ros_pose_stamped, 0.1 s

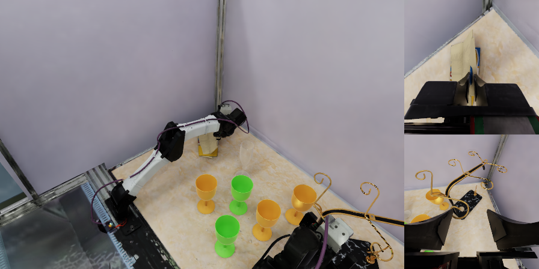R 352 -326 315, 96 -19 -20, -19 -98 3, 87. L 579 384 71, 35 75 -56, 82 -54 -19, 9. Camera -107 -362 1019, 45 57 -69, 78 -62 0
right_pose: {position: {x: 0.3521, y: -0.3263, z: 0.3151}, orientation: {x: 0.772, y: -0.064, z: 0.628, w: 0.070}}
right_gripper: {position: 0.0868}
left_pose: {position: {x: 0.5789, y: 0.3835, z: 0.0709}, orientation: {x: -0.797, y: -0.383, z: -0.363, w: 0.293}}
left_gripper: {position: 0.0089}

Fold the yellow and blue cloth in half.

right_pose: {position: {x: 0.3521, y: -0.3263, z: 0.3152}, orientation: {x: 0.772, y: -0.064, z: 0.629, w: 0.070}}
left_pose: {position: {x: 0.5803, y: 0.3776, z: 0.0796}, orientation: {x: -0.792, y: -0.388, z: -0.371, w: 0.291}}
left_gripper: {position: 0.0000}
